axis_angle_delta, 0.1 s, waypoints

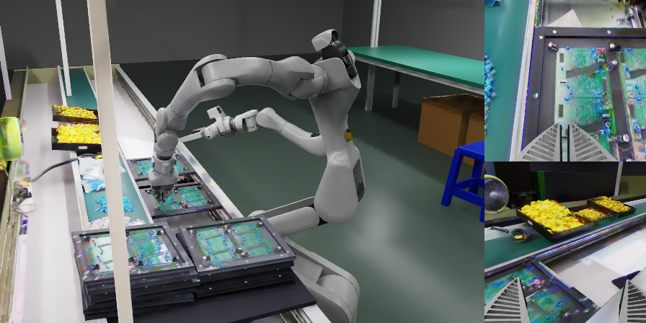R 512 -250 108, 94 -4 -33, -4 -100 2, 118. L 377 244 22, 30 -35 -89, -76 -65 0, 7. Base. Camera -536 1758 806, 34 -87 -34, -93 -36 0

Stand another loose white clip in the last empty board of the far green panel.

right position: 0.1 0.1 0.0; rotation: -0.50 -0.26 0.82 0.4
left position: -0.1 0.6 0.0; rotation: -0.54 -0.83 0.16 0.8; gripper: 0.0
base: 0.0 0.0 0.0
